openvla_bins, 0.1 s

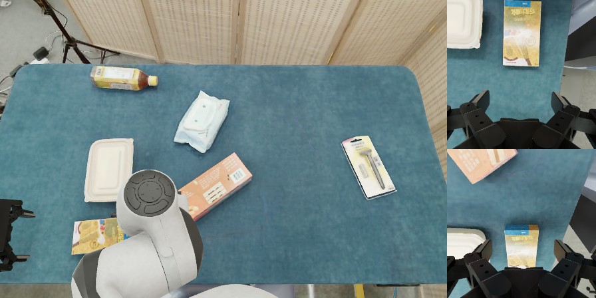R -204 183 682, -31 38 87, 9 93 -37, 85. L -455 202 669, 18 35 92, 10 92 -37, 85. Camera 844, 1 -37 -93

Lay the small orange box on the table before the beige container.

done
